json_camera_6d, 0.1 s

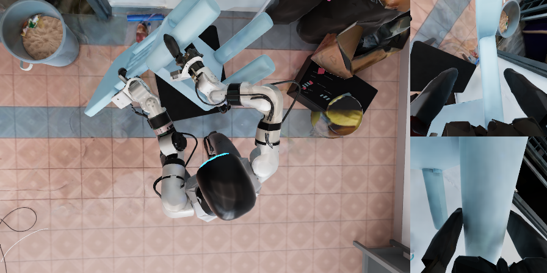R -87 -289 823, -58 -80 17, -58 25 -78, 64. L -259 -197 968, -39 -39 84, -57 -61 -55, 82. Camera 1801, 9 5 -99
{"right": {"position": [-0.087, -0.289, 0.823], "rotation": [-0.577, 0.548, 0.605, -0.579, 0.248, -0.777], "gripper": 0.064}, "left": {"position": [-0.259, -0.197, 0.968], "rotation": [-0.727, 0.686, -0.016, -0.567, -0.614, -0.549], "gripper": 0.082}}

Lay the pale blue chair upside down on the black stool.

{"right": {"position": [-0.090, -0.286, 0.822], "rotation": [-0.564, 0.559, 0.607, -0.574, 0.263, -0.776], "gripper": 0.024}, "left": {"position": [-0.251, -0.181, 0.941], "rotation": [-0.775, 0.611, -0.162, -0.417, -0.687, -0.594], "gripper": 0.083}}
